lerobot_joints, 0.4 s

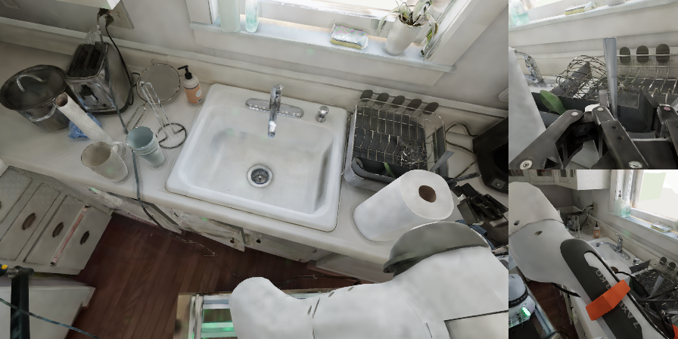R joints -66 30 -22 -104 85 78 60, 319 -549 212, 95 28 -11, 25 -94 -23, 32. Camera 103 36 809, 45 -3 -89, -4 -100 1
{"j1.pos": -66.2, "j2.pos": 29.9, "j3.pos": -22.2, "j4.pos": -103.6, "j5.pos": 85.2, "j6.pos": 78.1, "j7.pos": 60.2, "grip.pos": 38}

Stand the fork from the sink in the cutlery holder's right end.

{"j1.pos": -68.2, "j2.pos": 31.6, "j3.pos": -22.6, "j4.pos": -101.3, "j5.pos": 84.5, "j6.pos": 75.5, "j7.pos": 60.7, "grip.pos": 38}
